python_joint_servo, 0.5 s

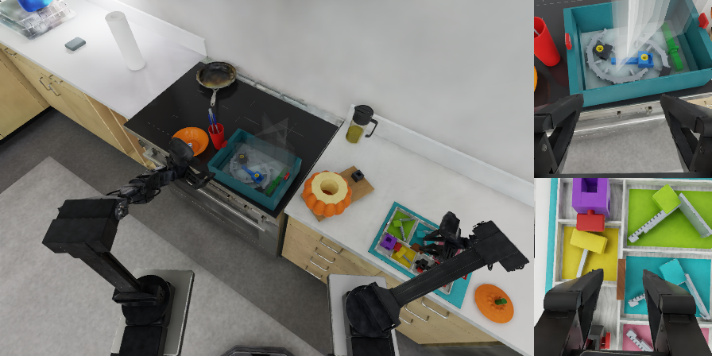R joints -63 45 6 32 62 -142, 254 -583 74, 27 46 -84, 85 -52 -1, 39. L joints 2 6 40 -92 34 123, 427 208 250, 61 -51 -60, -64 -77 0, 78. Camera -99 -23 1082, 51 2 -86, 5 -100 1
right.servo_j([-1.106, 0.779, 0.097, 0.558, 1.083, -2.483])
right.gripper.move(0.039)
left.servo_j([0.041, 0.113, 0.699, -1.614, 0.590, 2.154])
left.gripper.move(0.078)

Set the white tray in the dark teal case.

right.servo_j([-1.142, 0.783, 0.093, 0.563, 1.077, -2.497])
right.gripper.move(0.040)
